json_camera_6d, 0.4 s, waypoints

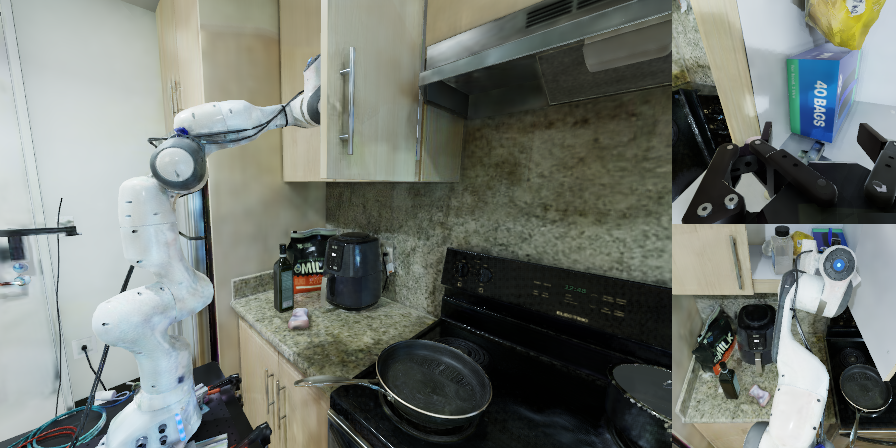R 191 -294 902, 74 42 53, 42 -90 12, 88. Camera 576, 1 -99 -15
{"arm": {"position": [0.191, -0.294, 0.902], "rotation": [-0.524, -0.129, 0.842, 0.421, -0.899, 0.124], "gripper": 0.088}}

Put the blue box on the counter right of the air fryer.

{"arm": {"position": [0.210, -0.294, 0.914], "rotation": [-0.525, -0.130, 0.841, 0.421, -0.899, 0.124], "gripper": 0.074}}
